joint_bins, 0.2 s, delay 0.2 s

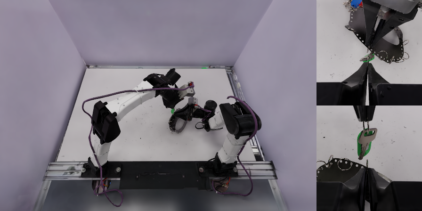R joints 8 108 27 74 -72 -6, 294 -98 90, 16 99 -4, 99 -16 -1, 2. L joints -47 118 114 -57 19 27, 298 -74 171, 7 -54 -84, -98 -18 3, 3. Camera -110 11 854, 52 -1 -86, -1 -100 0

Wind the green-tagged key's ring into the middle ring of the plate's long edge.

128 128 128 128 128 128 0 134 124 111 138 138 151 0
